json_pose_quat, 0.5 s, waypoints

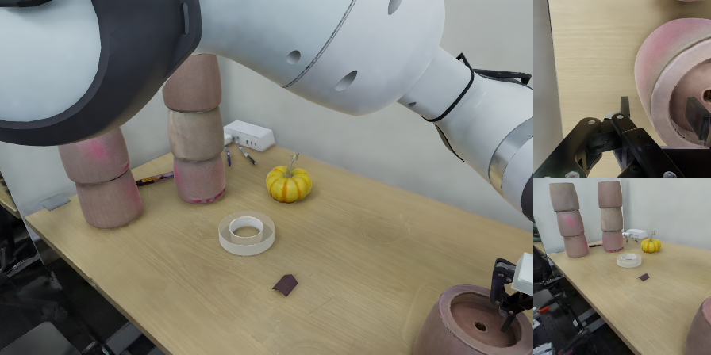R 513 -486 135, 2 -1 -100, 0 100 -1, 55. Camera 76 -368 556, 69 50 -52, 59 -81 0
{"arm": {"position": [0.513, -0.486, 0.135], "rotation": [0.009, -0.001, 1.000, -0.003], "gripper": 0.055}}

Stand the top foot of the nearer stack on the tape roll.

{"arm": {"position": [0.505, -0.452, 0.190], "rotation": [0.001, 0.001, 1.000, 0.000], "gripper": 0.054}}
